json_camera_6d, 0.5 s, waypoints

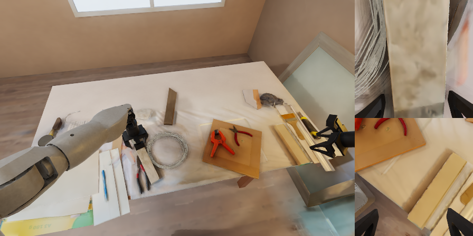R 571 95 718, -43 18 89, 68 -59 44, 80. L -203 134 903, 8 72 69, -88 37 -28, 70. Base. Head 0 53. Camera 816, 0 -60 -80
{"right": {"position": [0.571, 0.095, 0.718], "rotation": [-0.601, -0.788, -0.131, 0.676, -0.590, 0.441], "gripper": 0.080}, "left": {"position": [-0.203, 0.134, 0.903], "rotation": [0.460, 0.587, -0.666, -0.884, 0.370, -0.285], "gripper": 0.070}, "base": [0.000, 0.000, 0.000], "head": [0.000, 0.921]}

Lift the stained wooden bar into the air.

{"right": {"position": [0.571, 0.095, 0.718], "rotation": [-0.601, -0.789, -0.132, 0.677, -0.590, 0.441], "gripper": 0.081}, "left": {"position": [-0.203, 0.134, 0.903], "rotation": [0.460, 0.587, -0.666, -0.884, 0.370, -0.285], "gripper": 0.000}, "base": [0.000, 0.000, 0.000], "head": [0.000, 0.921]}
